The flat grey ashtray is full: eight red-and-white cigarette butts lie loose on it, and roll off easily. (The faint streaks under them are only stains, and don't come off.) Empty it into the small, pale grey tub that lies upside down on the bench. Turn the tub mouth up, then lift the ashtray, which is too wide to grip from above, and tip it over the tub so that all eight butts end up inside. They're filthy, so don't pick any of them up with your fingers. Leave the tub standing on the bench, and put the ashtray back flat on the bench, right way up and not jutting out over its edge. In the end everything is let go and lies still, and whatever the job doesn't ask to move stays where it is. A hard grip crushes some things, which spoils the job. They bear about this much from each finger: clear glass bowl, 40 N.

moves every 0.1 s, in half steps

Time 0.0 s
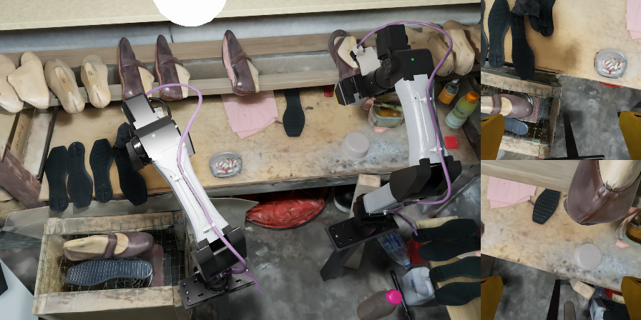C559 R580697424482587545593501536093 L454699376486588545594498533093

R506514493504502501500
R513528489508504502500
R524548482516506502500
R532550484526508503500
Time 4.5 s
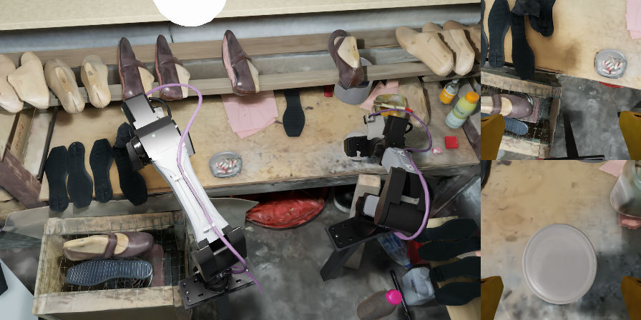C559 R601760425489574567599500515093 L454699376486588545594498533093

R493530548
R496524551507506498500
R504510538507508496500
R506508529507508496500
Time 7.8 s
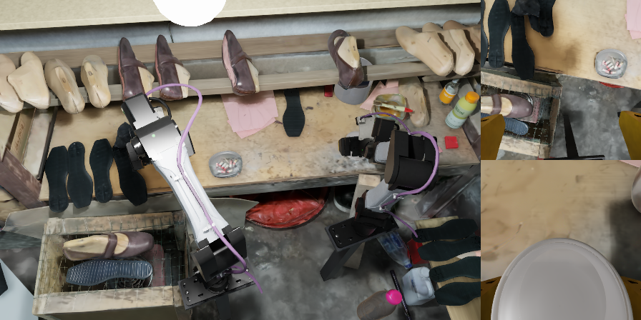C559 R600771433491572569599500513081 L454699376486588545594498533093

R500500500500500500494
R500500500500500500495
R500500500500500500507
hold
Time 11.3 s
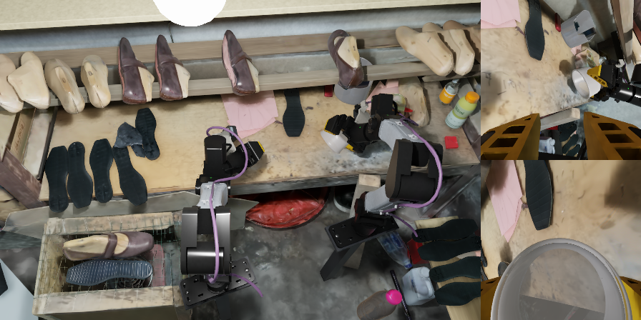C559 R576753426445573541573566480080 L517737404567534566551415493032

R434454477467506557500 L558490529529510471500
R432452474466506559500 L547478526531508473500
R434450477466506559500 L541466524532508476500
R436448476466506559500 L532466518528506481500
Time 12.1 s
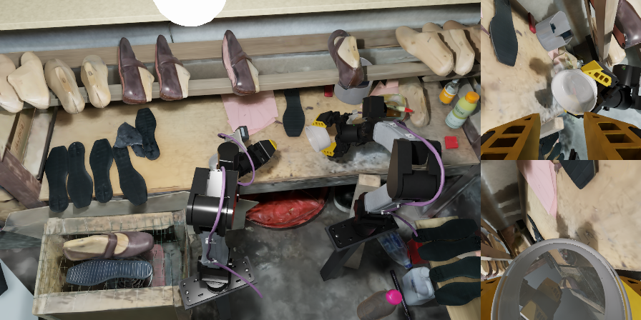C559 R559746421419551530533580450080 L527740409574515566535408481032

R441444479473506557500 L522490504515504490500
R458446488482504547500 L518486503515504492500
R463446490486502542500 L516484502515504492500
R467448491489502538500 L513484504514502494500
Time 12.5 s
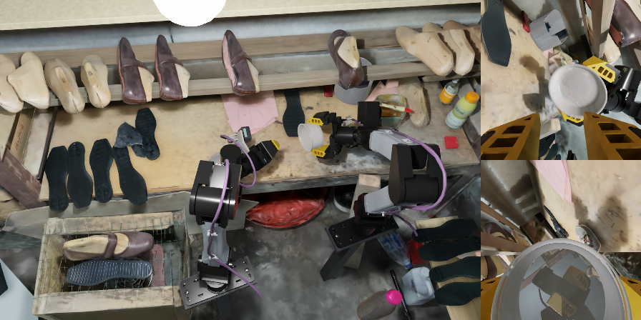C559 R553743420413538530514578440080 L529741410575510565531408478032

R467454484490500535500 L513488504512502493500
R471456485493498531500 L513488504512502495500
R480458490497498524500 L510486503512502495500
R484460491498496522500 L509486505512502495500
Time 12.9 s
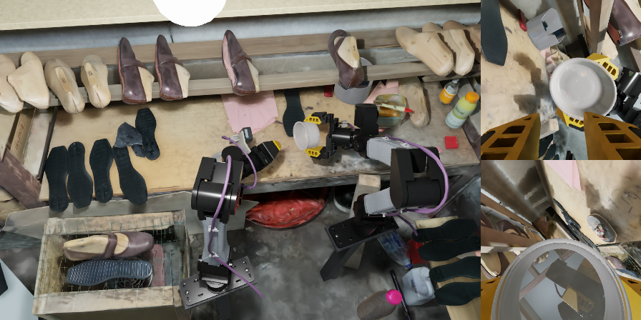C559 R550740419410530531503576435080 L530741410576508564529407477032

R482462489498496522500 L509486505512502495500
R479466486497496524500 L511490505509502496500
R478468483498496522500 L511488505511502497500
R485468487499494516500 L511484505511502497500
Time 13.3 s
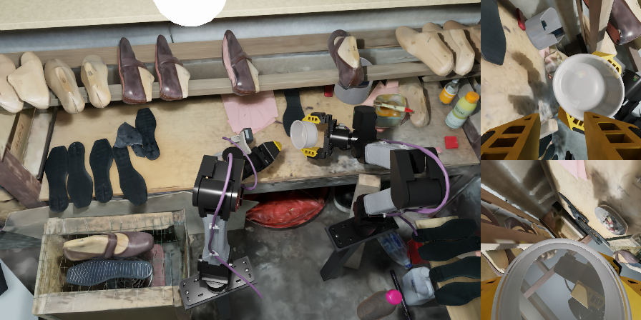C559 R547739418408524531496573432080 L531742410577507564528407477032

R492470491503494511500 L509484505511500497500
R496476493505494510500 L507482506511500497500
R496478491506494508500 L505484505511500497500
R495482488505492505500 L504486507509500498500
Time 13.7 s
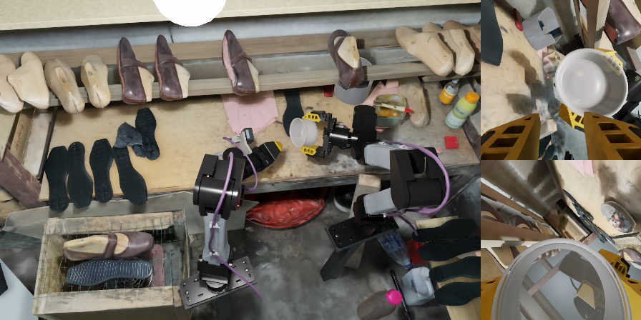C559 R547737419408521532493573432080 L531741410577506564527407475032

R496486486503492505500 L505488505507500498500
R497488489503494503500 L503486505506500500500
R498490491503496503500 L501490504
R499494496 L499496504
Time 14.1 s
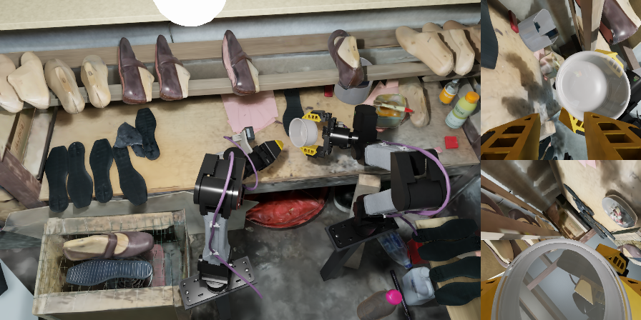C559 R546735418406519530494574433080 L532740410577503564527408472032

hold
hold
hold
hold
L509502511
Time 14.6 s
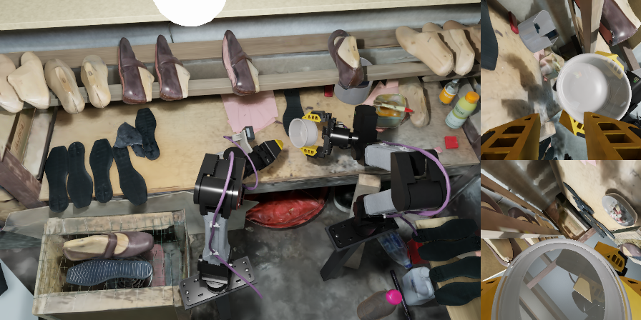C559 R546735417406519529494574433080 L532740411577503564527408472032

L521502521500502500500
L537506531
L542514535
L539520532491502502500
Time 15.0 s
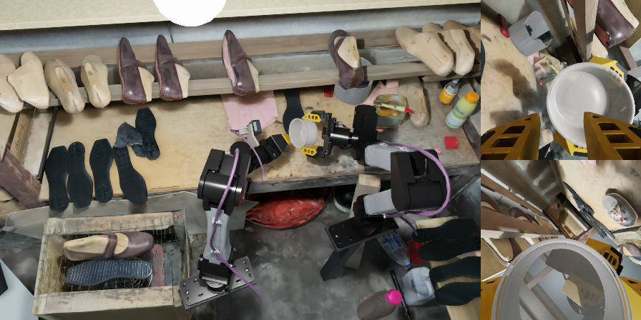C559 R546735417406519529494574433080 L538737415578500562525409467032

L524522524489500501500
L517528520487498502500
L516532515487498502500
L518532516487500502500
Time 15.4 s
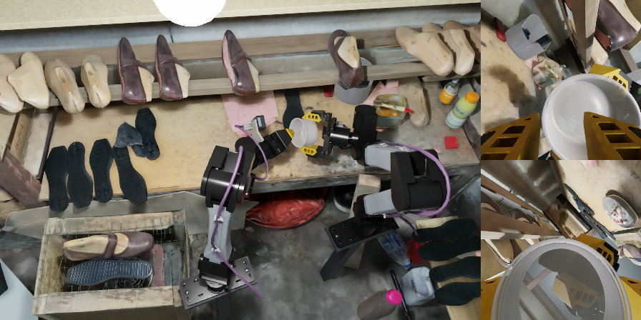C559 R546735418407519531494574433080 L540737419578499563526409467032

L521530512487502502500
R497500495 L524530509487502502500
R496498491498494501500 L524528505487504502500
R495498488498492501500 L526528503487504502500
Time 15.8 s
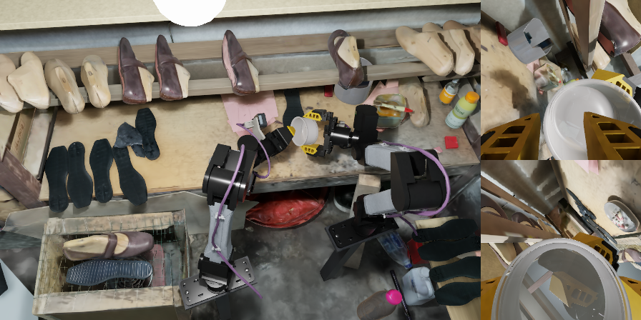C559 R547735419408520533493575434080 L541737421576499565526409467032

R493498488497492503500 L530528502485506502500
R493498488497492503500 L529528502487506502500
R497502497 L519528499487504502500
R504506507 L502532501485500502500
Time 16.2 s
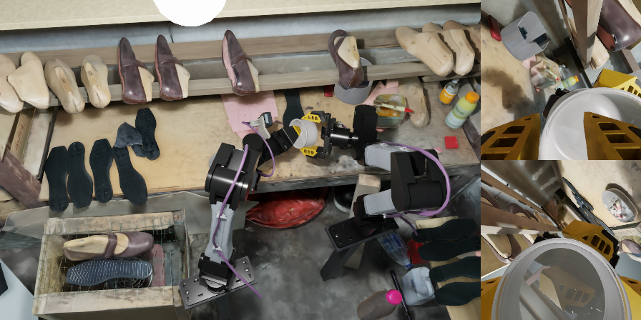C559 R546734416405518527495574433080 L545737422578498562525409466032

R505506510499506498500 L499532502485500502500
R505506510499506498500 L498530501487500502500
R504506509499506498500 L498530501487500502500
R504506509499506498500 L498524501489500503500
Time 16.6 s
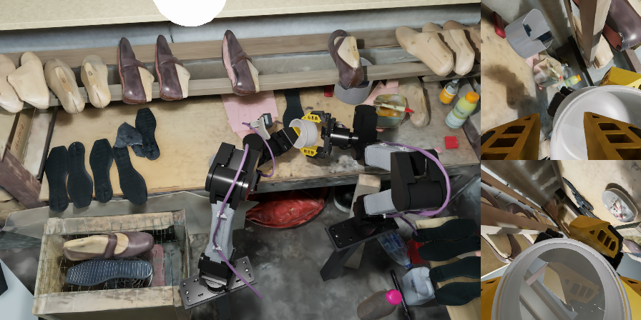C559 R546734416405518527495574433080 L545739422578501562526408469032

R504506509499506498500 L500516500491500502500
R504506507499506498500 L500508500
R503506505
R501504502
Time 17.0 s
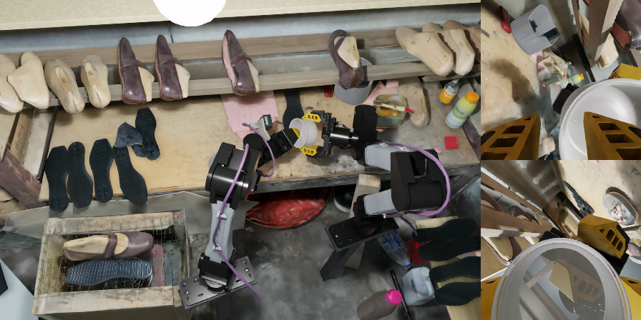C559 R546735417406519529494574433080 L545741422578504562526408473032

hold
hold
hold
hold
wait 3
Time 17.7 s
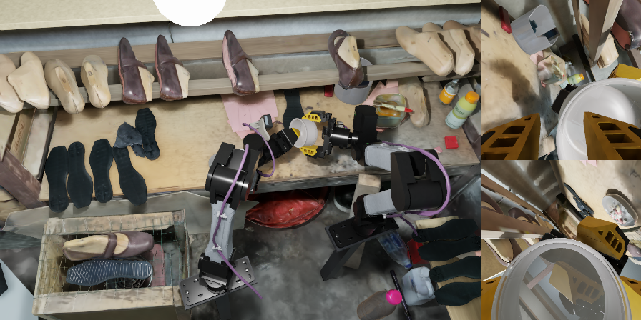C559 R546735417406519530494574433080 L545741422578504562526408473032

L500498500502500501474
L500498500502500501474
L500498500502500501487
hold
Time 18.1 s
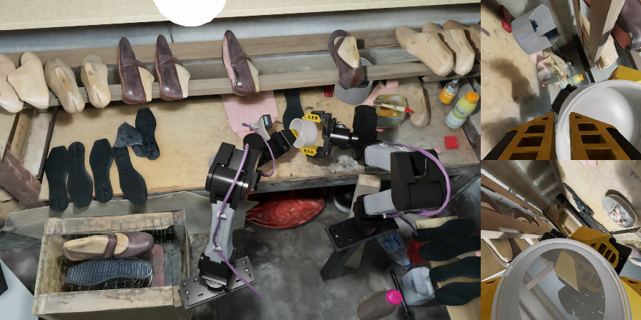C559 R546735417406519530494575434081 L545741422578504562525407474007

hold
hold
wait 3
R500498500498498499514
R500498500498498499512
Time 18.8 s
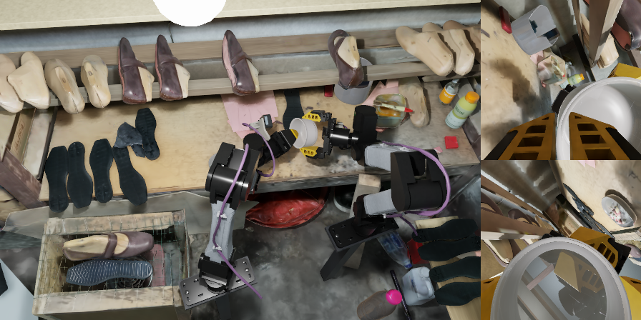C559 R546736417407520530494573432088 L545741422578504562527408472007

R507496498500500500508 L499498498
R514490496 L495498495
R540482491506506500500 L486498490494500498500
R565478485508512500500 L480502484493500502500
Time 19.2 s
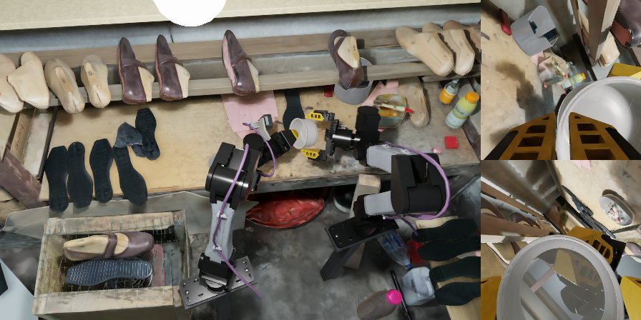C559 R550735417408520532491571430092 L545741422578504563529409470006

R581480488509518498500 L470508481488496511500
R584488491507518498500 L464514479484496520500
R566496494505514497500 L471516479482496520500
R561496505505514497500 L470522483480494527500
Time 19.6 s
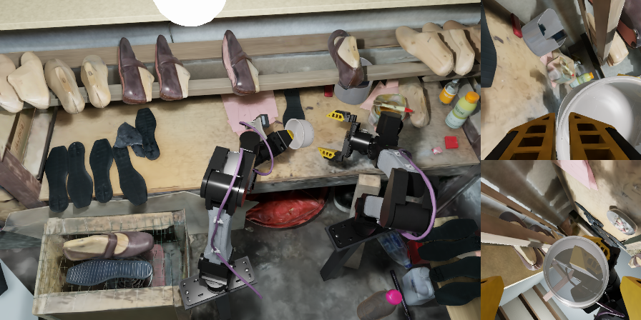C559 R563735417413521545481570431092 L541741421576512564537411472006

R563486518509516496500 L468536482474492534500
R553480519513514498500 L470534483475492530500
R539482517513508498500 L464536488474488534500
R526486512511504497500 L459538490472486540500
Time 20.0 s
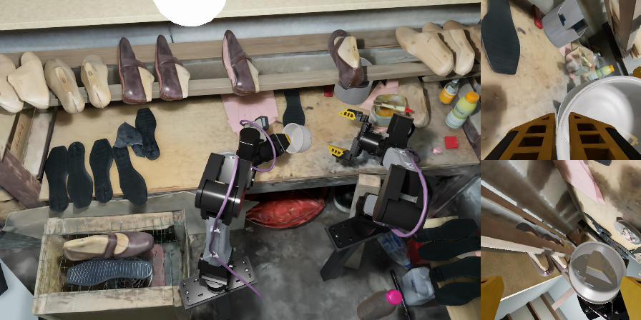C559 R571735420418521554474570433092 L538746419571529564552417481006

R518486509511502497500 L454534493472484546500
R510482509514500496500 L452528494474484549500
R504482507514496496500 L448530491473484551500
R505482505514496496500 L448538485471482552500
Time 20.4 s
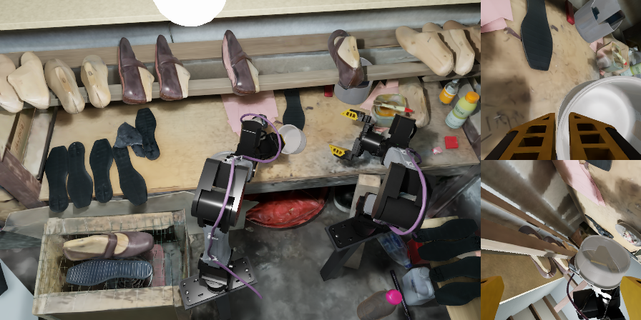C559 R573735420419521555473570433092 L533750420558550564571430491006

R504482507514496496500 L447540481469482551500
R504482507514496496500 L448536479471482552500
R503484505511498497500 L450530477471484552500
R501490502507498498500 L451528476472484552500
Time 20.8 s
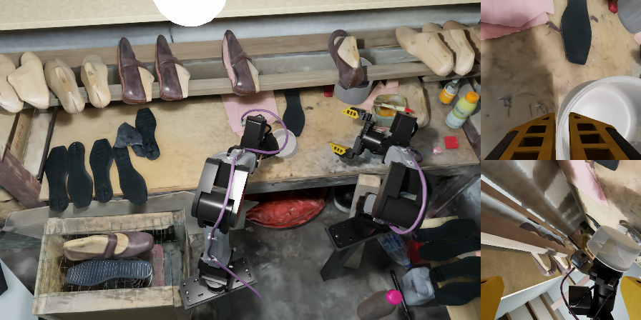C559 R573733421419520555475572436092 L526755420539569561586449503006

R502494501 L449532475471482552500
R502496501 L446540472470482554500
L446550470469482551500
L447558468467482549500
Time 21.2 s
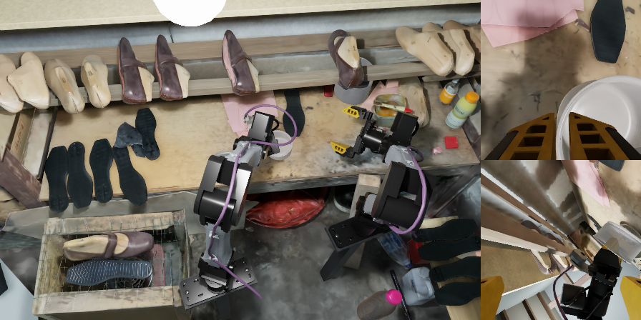C559 R573732421419519555476575438092 L521758420518580556595471511006

L455550468473484538500
L465542471480486527500
L474534476484488518500
L479532479488490513505
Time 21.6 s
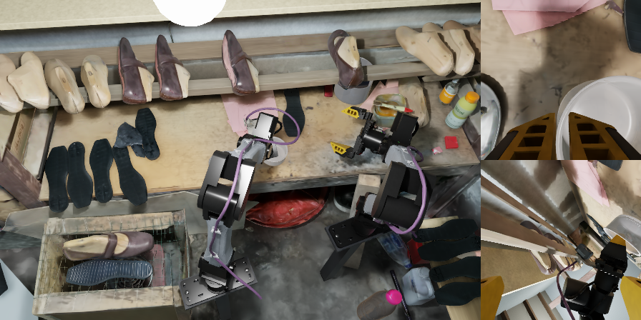C559 R573733421419520555476574437092 L518763418506585552597483516006

L483532480488492511500
L487526482489492509500
L488528482490492507500
L490530483490492505500
